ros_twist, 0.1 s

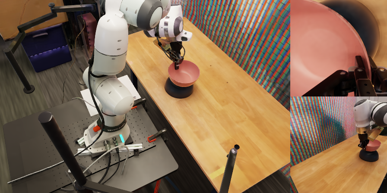R 443 205 105, 1 -29 -96, -2 96 -29, 5. Camera -118 -618 1079, 25 56 -79, 91 -41 0

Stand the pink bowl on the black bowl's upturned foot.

twist: {linear: {x: -0.005, y: 0.010, z: -0.020}, angular: {x: 0.00, y: 0.00, z: 0.00}}
gripper: {position: 0.000}
